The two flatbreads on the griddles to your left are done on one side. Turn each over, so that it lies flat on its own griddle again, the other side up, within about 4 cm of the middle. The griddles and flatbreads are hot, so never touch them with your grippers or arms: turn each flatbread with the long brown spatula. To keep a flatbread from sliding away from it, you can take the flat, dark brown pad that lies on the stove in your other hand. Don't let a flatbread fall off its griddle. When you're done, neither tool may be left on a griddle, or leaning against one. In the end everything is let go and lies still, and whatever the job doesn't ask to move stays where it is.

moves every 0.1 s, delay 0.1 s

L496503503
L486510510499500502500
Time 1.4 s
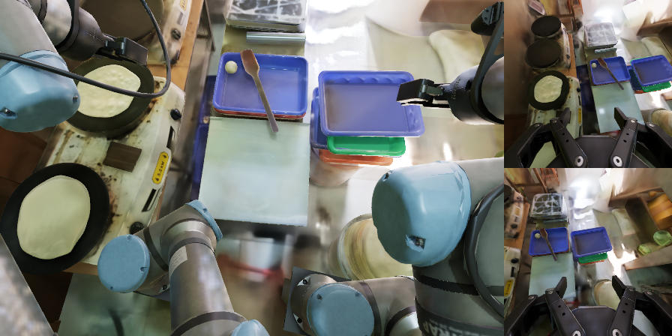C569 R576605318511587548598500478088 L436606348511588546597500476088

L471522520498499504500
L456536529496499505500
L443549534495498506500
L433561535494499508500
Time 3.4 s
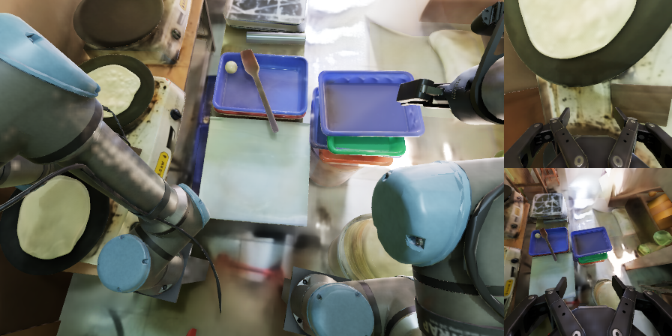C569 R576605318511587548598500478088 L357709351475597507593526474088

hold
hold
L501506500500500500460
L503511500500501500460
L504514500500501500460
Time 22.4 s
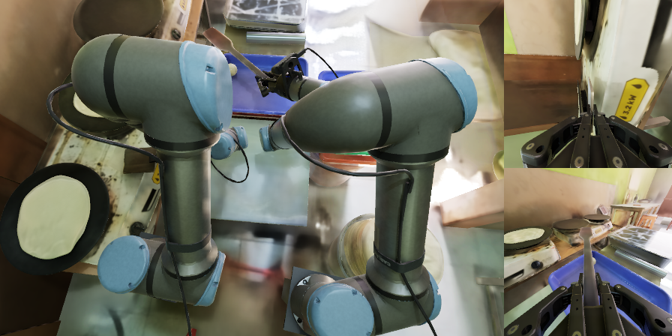C569 R504692406441547565574500567026 L411711337403522487522598503006

L501494500
L501494500
L501495500
L500496500
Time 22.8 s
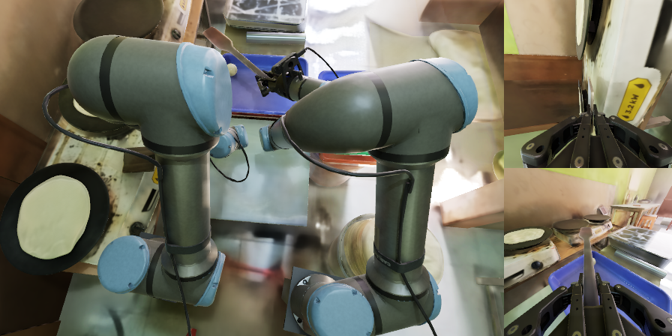C569 R504691406441547565574500567026 L411709337403522487522598503006

L500496500
L501496500
L501496500
L501497500
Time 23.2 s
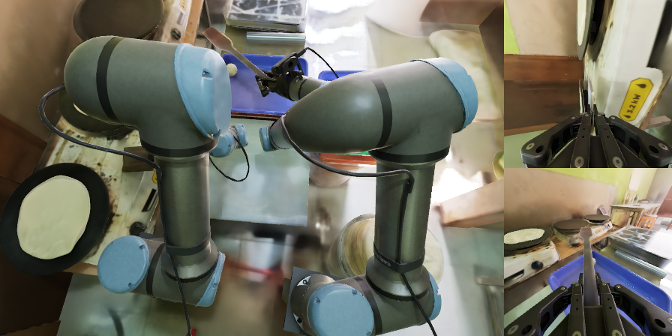C569 R504691406441547565574500567026 L411708337403522487522598503006

L500496500
L500496500
L500496500
L501497500
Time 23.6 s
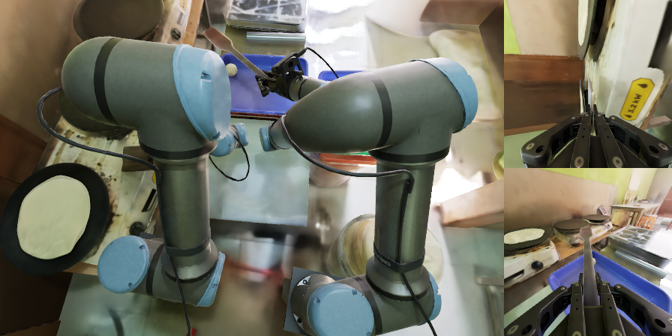C569 R504691406441547565574500567026 L411707337403522487522598503006

L501497500
L501497500
L500496500
L500497500
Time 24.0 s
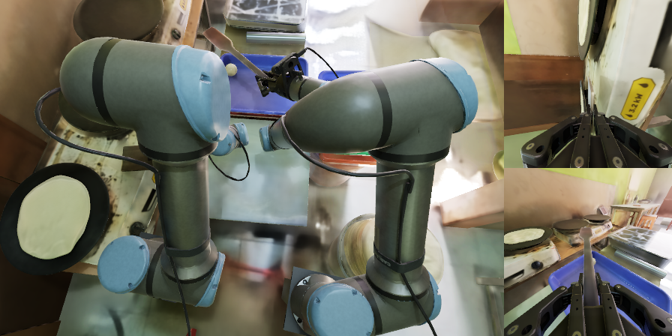C569 R504691406441547565574500567026 L411706337403522487522598503006

L500498500
hold
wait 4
L498499500500498500495
L493496499503493498495
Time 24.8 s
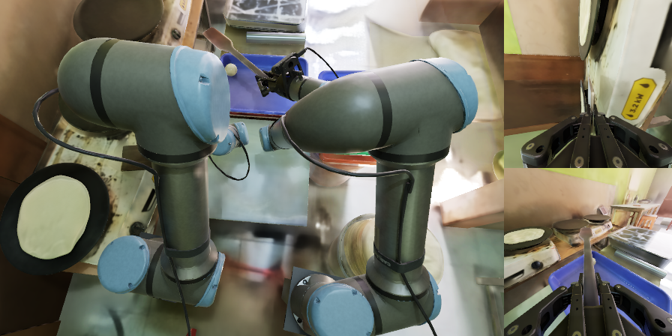C569 R504691406441547565574500567026 L412705337403522487522597503006

L486491498508485496495
L479486496513477494495
L474481495517470493495
L470476494520464492495
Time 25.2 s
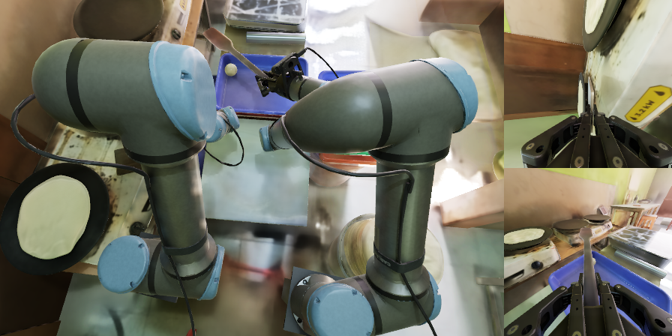C569 R504691406441547565574500567026 L406702336409530470525595518006

L467470493524459491495
L466463492527454491495
L466456492529450492495
L466448493531446493495
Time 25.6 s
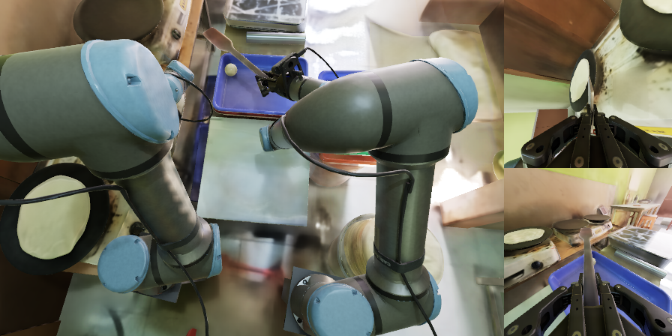C569 R504691406441547565574500567026 L394690333439553441514581557006

L466439494532444494495
L467430495534443496495
L468421495534443497495
L469414494535444499495
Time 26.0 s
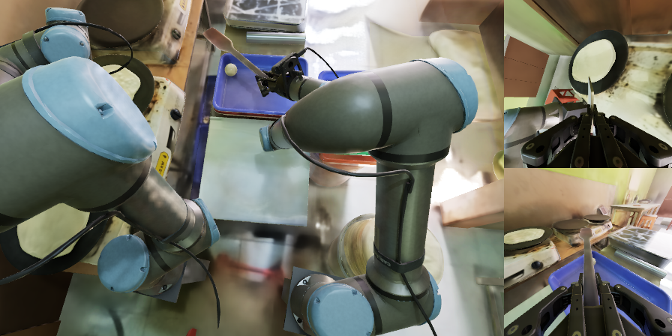C569 R504691406441547565574500567026 L382667331488581443468551580006

L471407493534446500495
L474402492534448502495
L478399491533451503495
L484400490531455504495
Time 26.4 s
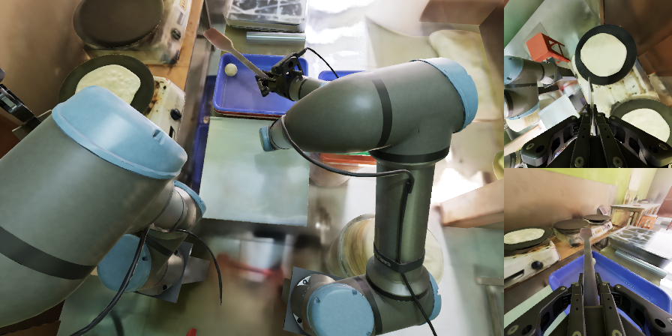C569 R504691406441547565574500567026 L372633328514598486419519555006

L490404489529460505495
L495411490526465505495
L499419492523470506495
L502430495520475505495
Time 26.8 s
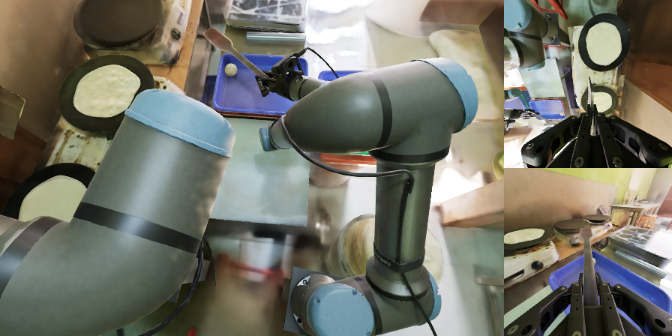C569 R504691406441547565574500567026 L369599325505596528401501512006

L504444496516480505495
L504459498512486504495
L503475499506492503495
L501489500503497501495
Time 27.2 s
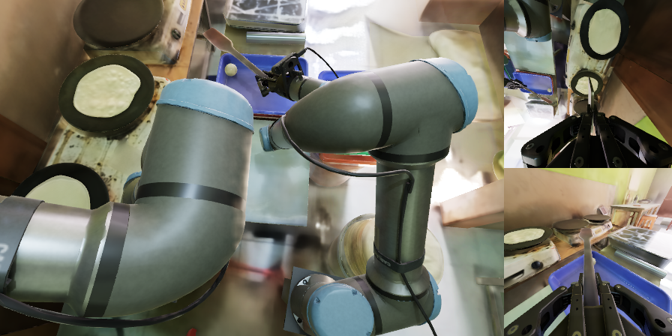C569 R504691406441547565574500567026 L371579324490589545401496488006

L500497500
hold
hold
hold
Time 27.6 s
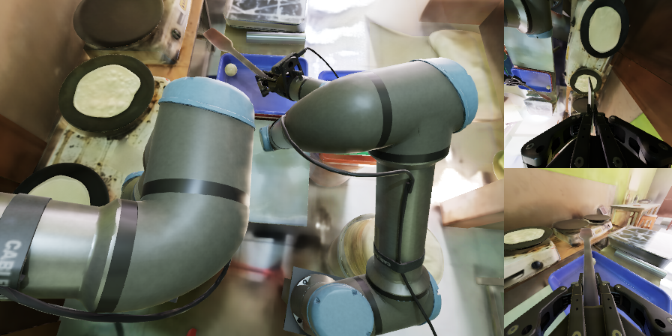C569 R504691406441547565574500567026 L371578324489588547401495486006

L491505497500498498495
L469519489500494494495
L438540475500488487495
L412563457501482479495
L399584437503477473495
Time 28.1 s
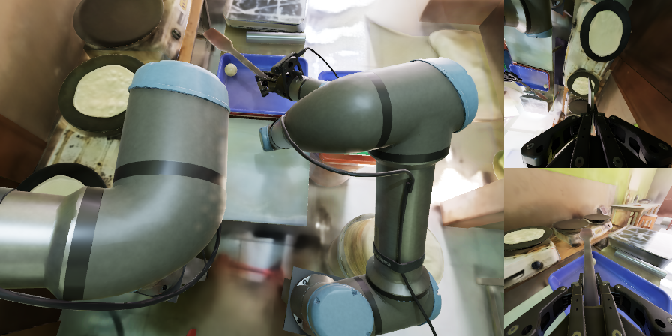C569 R504691406441547565574500567026 L357586318494589546403505477006

L434560453502484482495
L439571441504482480495
L440591421507477475495
L448581429506480478495
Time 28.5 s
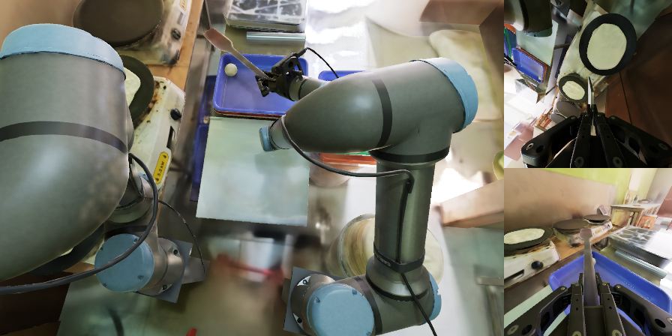C569 R504691406441547565574500567026 L334607302504588548413527459006

L465583425508480479495
L477595415511477476495
L482584425510479479495
L498578434511481481495
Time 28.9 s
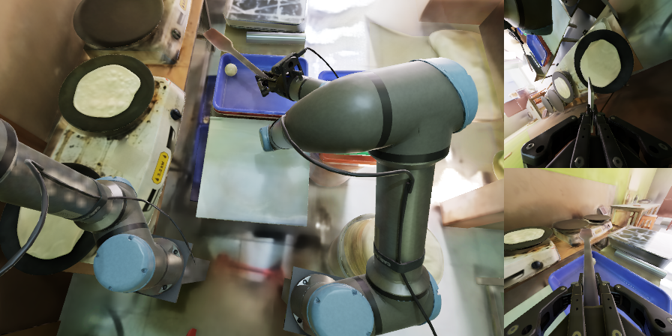C569 R504691406441547565574500567026 L316643270515578560442557441006

L510582435513480481495
L520604420519474476495
L526583442517478481495
L524561461514483486495
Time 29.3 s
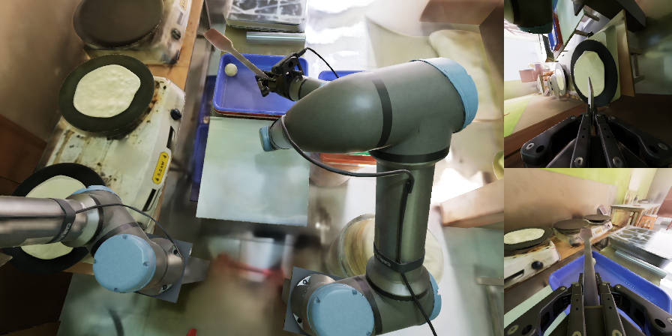C569 R504691406441547565574500567026 L319678242514560579480580443006

L517537479508490491495
L508516492504496496495
L502504498
hold
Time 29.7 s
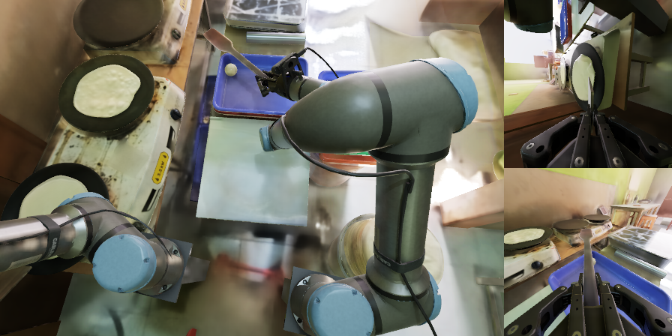C569 R504691406441547565574500567026 L324690234510550586495586450006

hold
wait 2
R483501498500497500490
R440505488499487499490
R381510470499474497490
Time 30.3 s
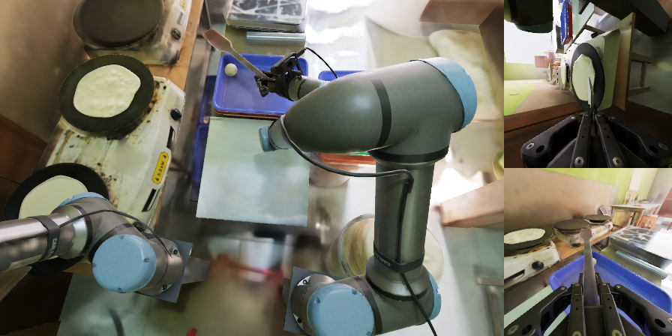C569 R500691406439547564572500569026 L324690234510550586496587450006

R334515445499463495490
R383510457500474497490
R377510440500471497490
R367511418500467497490
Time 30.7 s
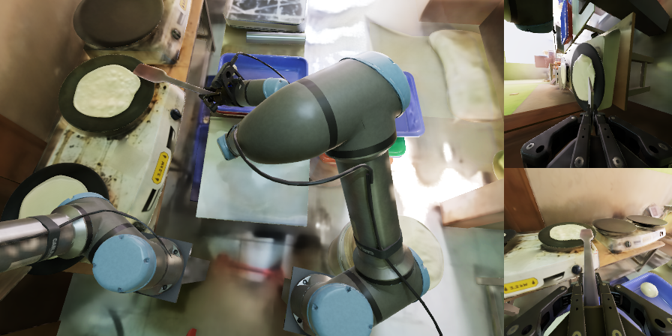C569 R453695390422550538543498590026 L324690234510550586496587450006

R383510425500471497490
R406509425500475498490
R419508427500477499490
R419507423500476499490
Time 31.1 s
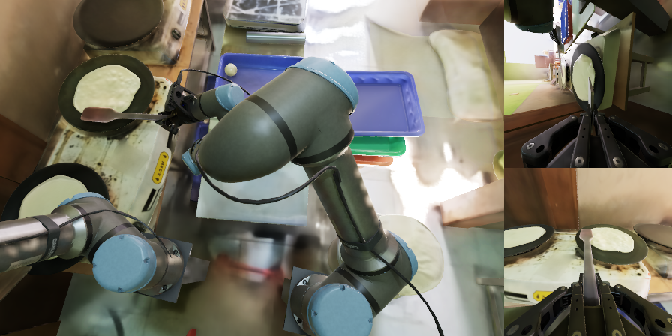C569 R413698363416553509509497600026 L324690234510550586496587450006

R466504464499489499490
R492502491
hold
hold
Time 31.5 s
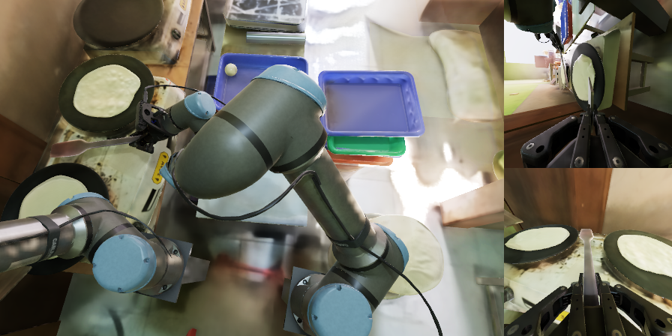C569 R398699349416554496493498600026 L324690234510550586496587450006

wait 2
R500506500 L501506501
R500512500500500501490 L502512501500499500495
R499517500 L503516502
R499517499 L503515502500498500495
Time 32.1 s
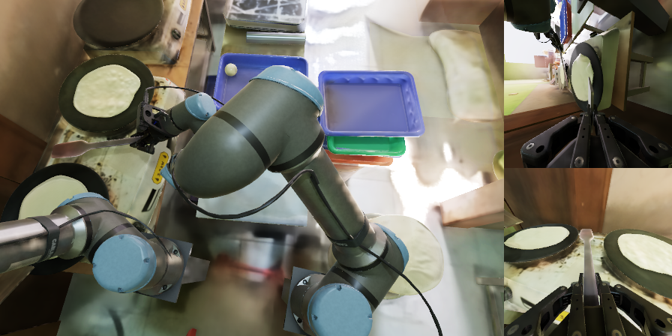C569 R398702349415553495493498600026 L324693234510550586496587450006

R499517499500500501490 L503515502
R500517499 L503516502
R499514499 L503513501500499500495
R500514499 L503510503
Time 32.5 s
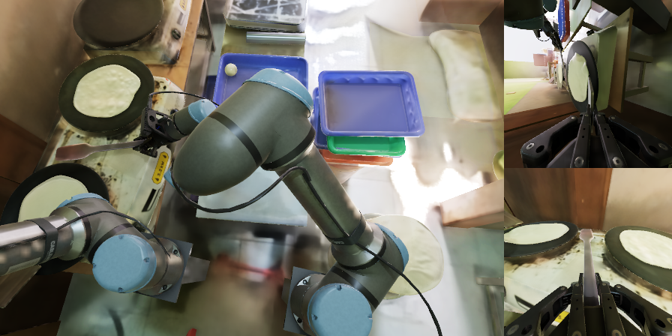C569 R398707349415552496493498600026 L325698234509550586496586450006

R500515500 L502507505
R501513499 L501506506
R500507500 L502503510
L503501513
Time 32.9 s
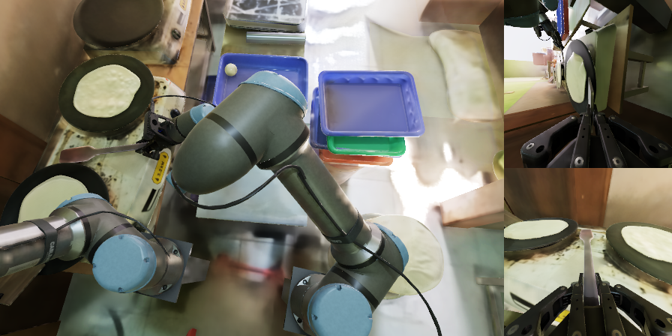C569 R398712349415552496493498600026 L326701236508550586497586450006

L504499517
L504499516
L504499516
L504499516
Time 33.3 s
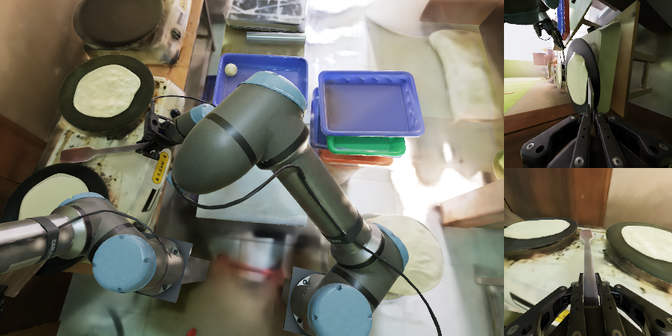C569 R398712349415552496493498600026 L327701241508550586497587450006

L505499516
L505499516
L507499516499499500495
L508499516
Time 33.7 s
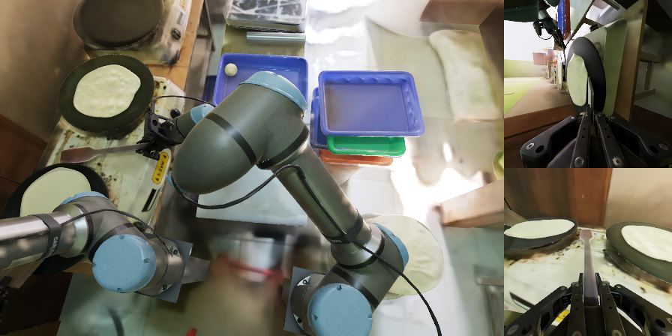C569 R398712349415552496493498600026 L329701246507550586497587450006

L509499515499498500494
L508499515
L508499515500498500495
L508499514
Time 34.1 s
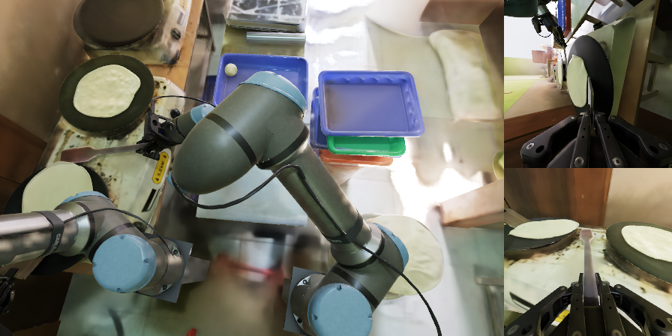C569 R398712349415552496493498600026 L332700252505550586498586450006

L509499513500498500495
L510499513499498500495
R500499500 L511499513499497500495
L511499512499496500495
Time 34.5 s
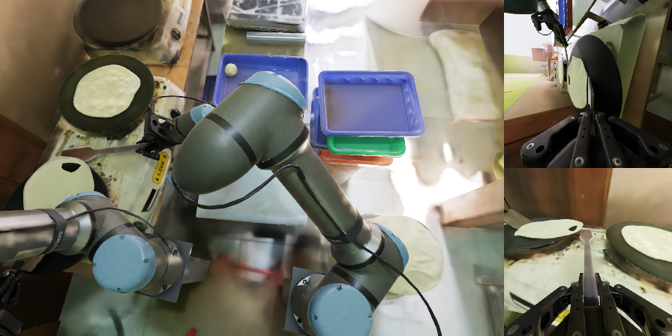C569 R398712349415552496493498600026 L334700256503550586499586450006

L512499511500496500495
L511499511500496500495
R500498500 L512499511500497499495
R500496499 L511499511499496499495
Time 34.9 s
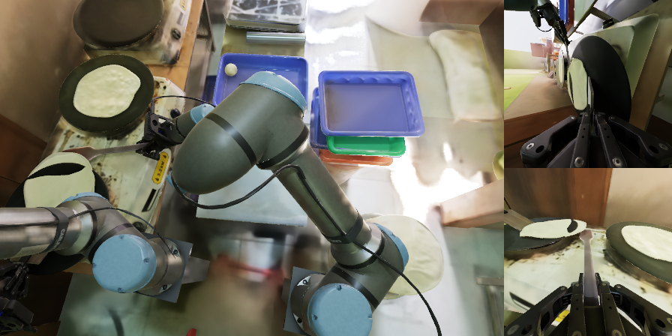C569 R398712349415552496493498600026 L339700261499550586502586450006

R500494499 L512499511499496500495
R500494499 L512499510499495500495
R499492500 L510499510500496500494
R499491500 L507499509
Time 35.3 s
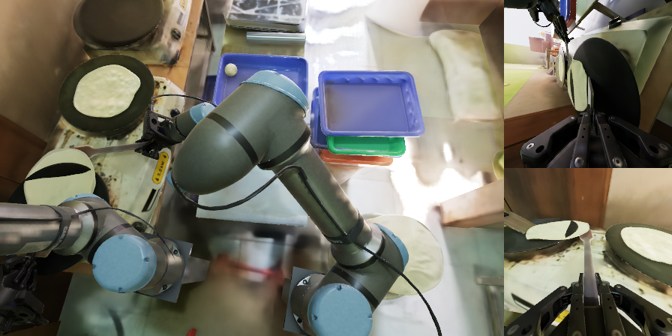C569 R398710349415552496493498600026 L343699265494551586505586449006

R498487501 L502499508
R498486502 L499500507
R498484503500500501490 L497500508
R498484504 L497500508
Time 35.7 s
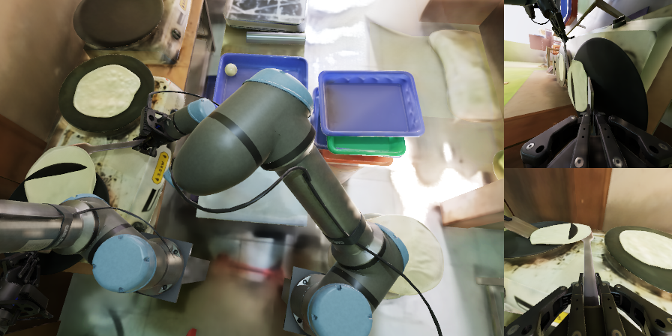C569 R398706349415552495493498600026 L344699267493551586506586450006

R498484504 L497500508
R497483504 L497500508
R497483503 L497500508
R498483504 L497500508
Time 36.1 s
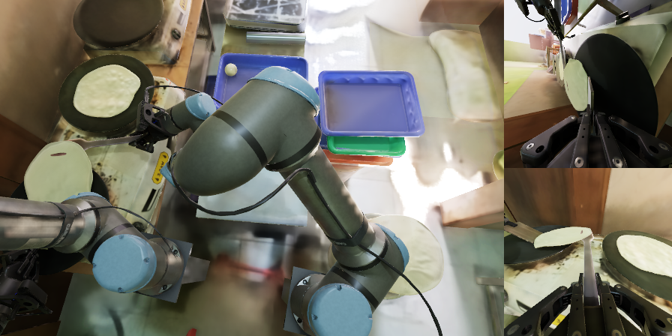C569 R397700351414552496493498600026 L342699270493551586506586450006

R498483504 L497500508
R498483504500500501490 L497500508
R497483503 L497500508
R498485503 L497500508
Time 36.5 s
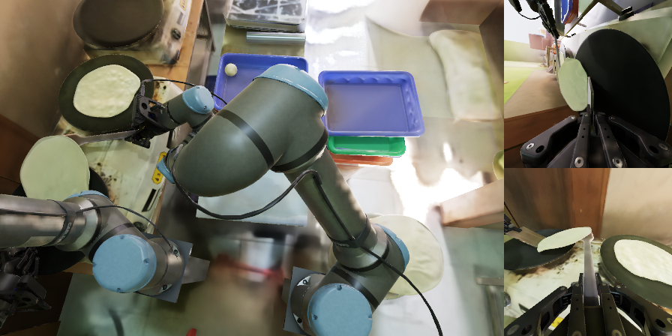C569 R396695352414551495493498600026 L341699272493551586506586449006

R498486499501501502490 L498500509
R498487494501502503490 L498500511
R498487490501503504490 L499500512
R498487488500503503490 L499500512
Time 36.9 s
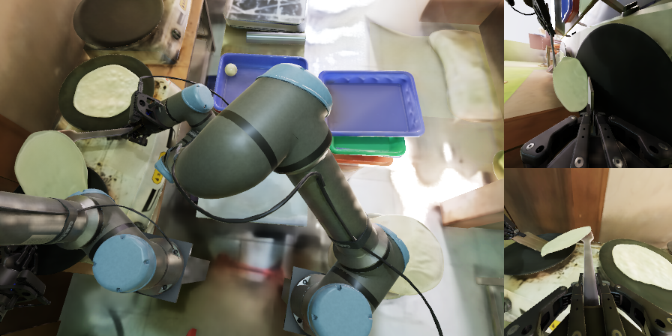C569 R396689351413549497495497600026 L340699275493551586506586450006

R499487488500504503490 L499500512
R498488489500504503490 L499500512
R498488489500504504490 L499500512
R498488489500503504490 L499500512
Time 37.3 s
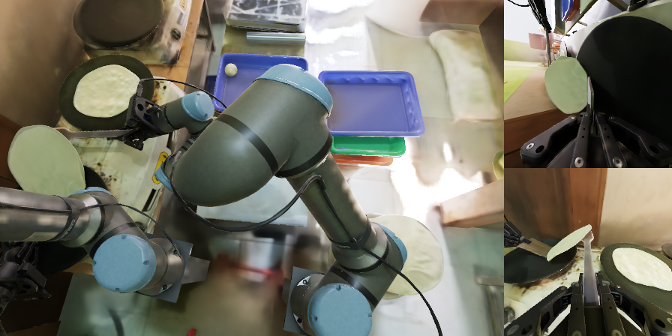C569 R395685347411545502500497600026 L339699279493551586506586450006

R498488488500502503490 L499500513
R498489488501501503490 L499499514
R497490488501500503490 L499499515
R497490488500499504490 L499500516
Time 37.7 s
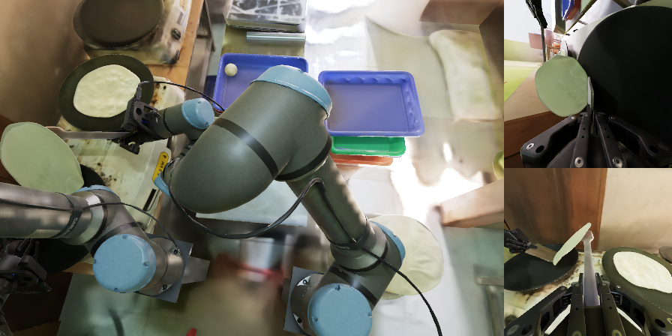C569 R394681344409541504503497600026 L338699284493551586506586450006

R496490488500498504490 L498500517
R496490488500498504490 L498500517
R497492488 L499495512502499499494
R497492489 L499490506504499498494
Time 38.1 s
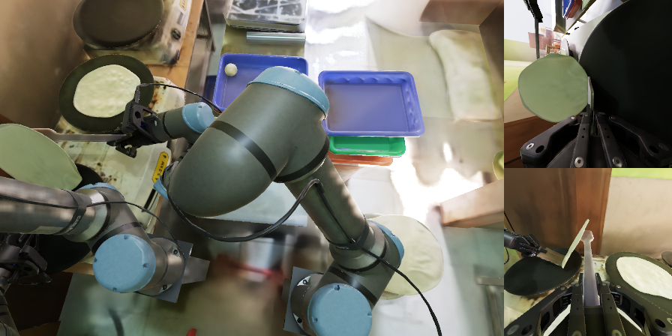C569 R393677340407537503501497600026 L337699289493551586506586450006

R498493490500499500490 L499485503505499498495
R498493491 L497486501505499498495
R499496494 L499491501503499499495
R499497496500499500490 L499492501503499499495
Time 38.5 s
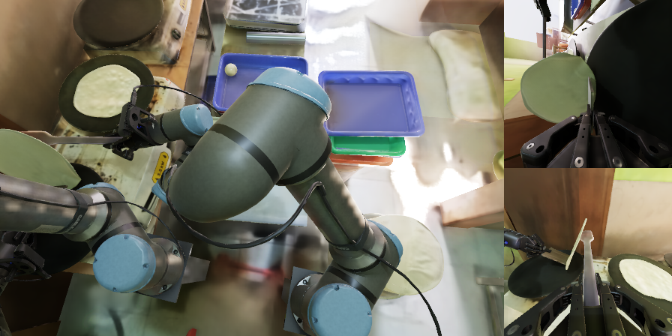C569 R392675336407537502500497600026 L337694291493546589510589455006

R499498497 L500491502503499499495
R499496497 L499489502503499499495
R499496497 L499491501503500499495
R500497497500499500490 L499492501503500499495
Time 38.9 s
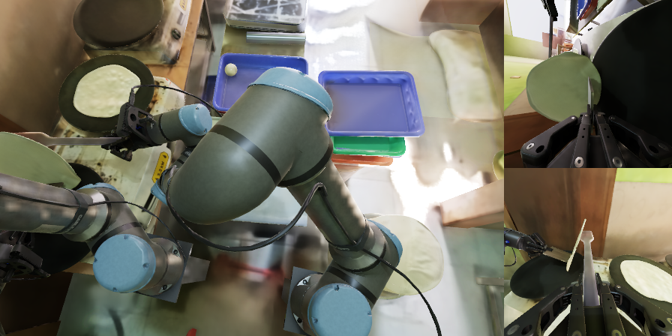C569 R392674335407537501500497600026 L337691291493542590512590459006

R500498497 L499492502
R500498498 L499494502502499500495
R500498499 L499494501
R500498498 L500495501502500499495
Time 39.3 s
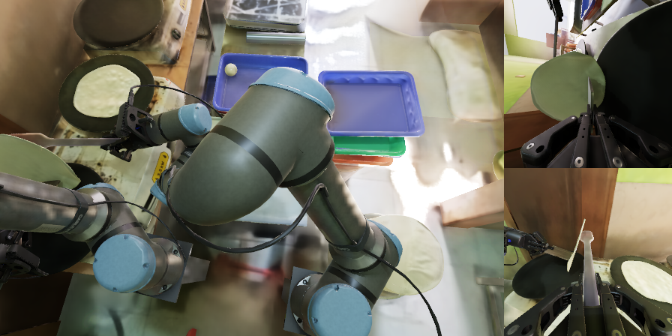C569 R392673335407537500499497600026 L336689292492539592513592462006

R500498498 L500495501
R499499498 L500495501502500499495
R499499498 L500496501
L500496501
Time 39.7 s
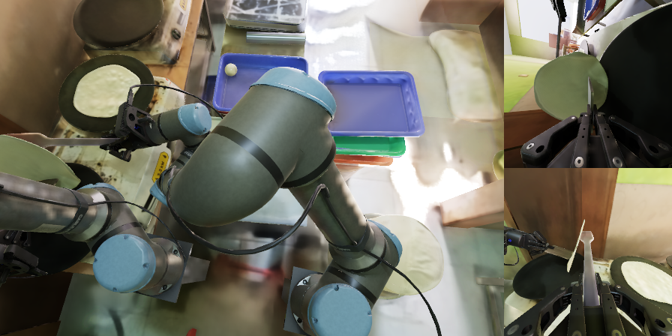C569 R392672334407536500499497600026 L336687292493537593514592464006

L499497500501499500495
R500500499 L500497501
R500499499 L500497501
L500497501
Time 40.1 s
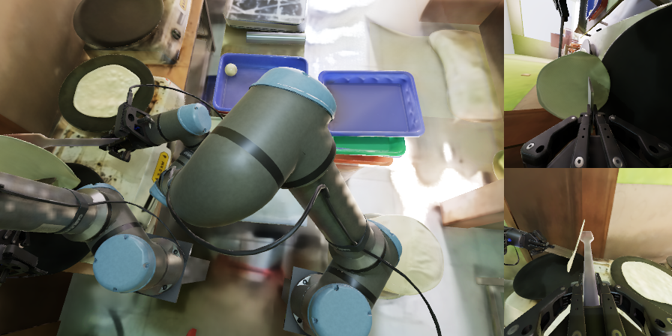C569 R392672334407537500499497600026 L336686292492536593514593465006

R500499499500499501490 L500497501501500499495
L500497501
R500499499 L500497501
L500497501501500500495
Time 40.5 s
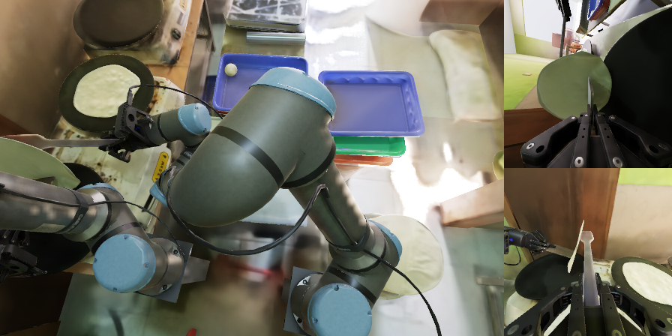C569 R392672333407536499498497600026 L336685292492535593515593466006

R500499500 L500496501
R500498499 L500497501
R500498498 L500497501501500500495
R500498499 L500498501
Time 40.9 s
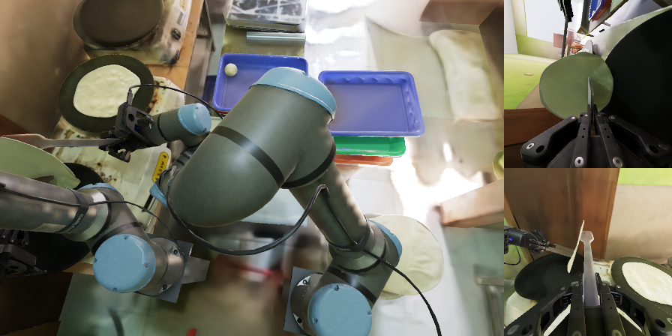C569 R392671334407536500498497600026 L336684292492534594516593467006

hold
hold
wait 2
R499503497500500502490 L499493500504499499495
R499507495500500504490 L497487500508499498495
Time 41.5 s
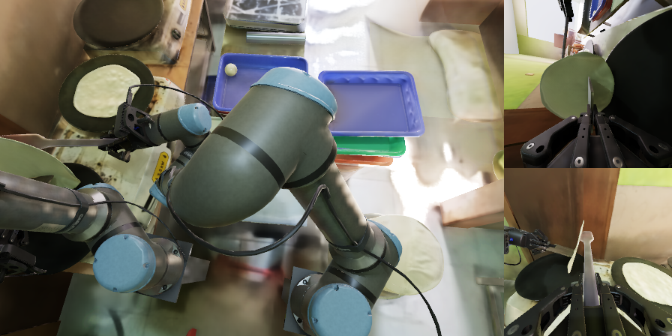C569 R392671333407536499498497600026 L336684293492534594515593468006

R499511493500500506490 L496483499511498498495
R500512493500499505490 L496484499510498498495
R499512493500499505490 L497484499510498498495
R499512493500499505490 L497484499510498498495
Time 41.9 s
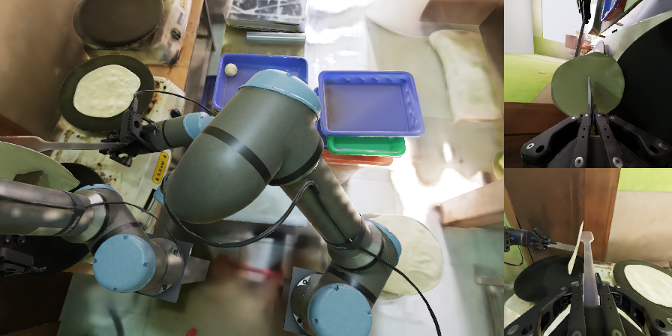C569 R392674331404529499498496600026 L335678293491522597519596480006

R498512494500500506490 L497484498509498498495
R498511493500499506490 L498484498508498498495
R498512493500499505490 L498484497507499498495
R498512493500498505490 L499484497507499498495
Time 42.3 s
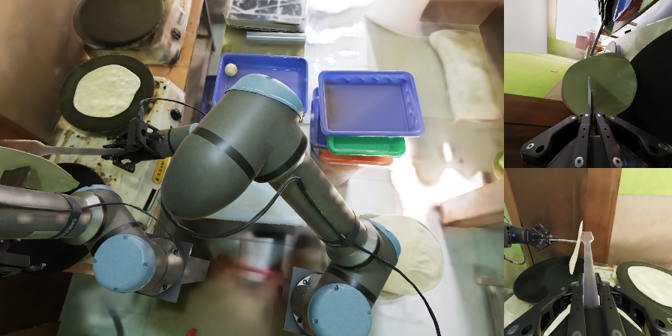C569 R391678329402522498497496600026 L334672292489511599522597492006

R497512493499498505490 L499484496506499498495
R497511493499498505490 L500484497506498498495
R498510492500498503490 L500488494504499498495
R499508492500497502490 L500492491503500498495
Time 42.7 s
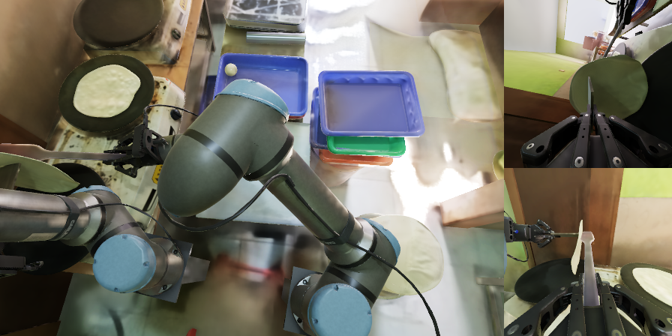C569 R390681327401517496496496600026 L334667291488504599524597499006

R499505491500496501490 L500497486
R499504490499495501490 L501499485502502500495
R499502490500496501490 L501498484
R499501490500496501490 L501497485500503500495
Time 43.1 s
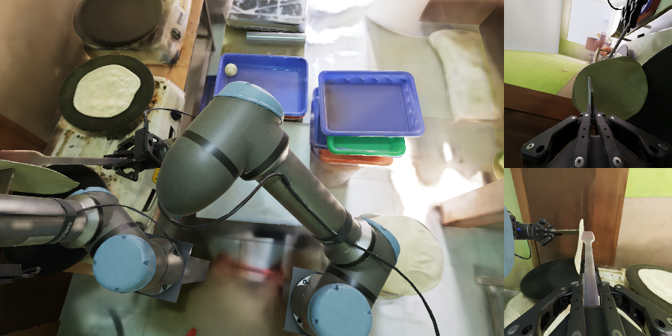C569 R390683323401514491491496600026 L334665286489501599525597502006

R500499490500496501490 L500495485
R500498490500495500490 L500495485499503500495
R499497490500495500490 L500494485499502500495
R499496491500495500490 L500494485498503500495
